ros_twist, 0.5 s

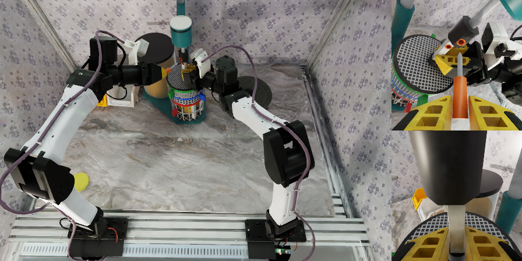R 497 5 260, 59 79 -15, 80 -60 -2, 12. L 422 75 324, 42 -80 -42, -48 -59 65, 13. Camera -84 -49 877, 48 2 -88, 1 -100 -2

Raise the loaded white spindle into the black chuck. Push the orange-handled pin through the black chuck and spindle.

right_twist: {linear: {x: 0.005, y: 0.001, z: 0.023}, angular: {x: 0.00, y: 0.01, z: -0.01}}
right_gripper: {position: 0.000}
left_twist: {linear: {x: 0.000, y: 0.000, z: 0.000}, angular: {x: 0.00, y: 0.00, z: 0.00}}
left_gripper: {position: 0.000}
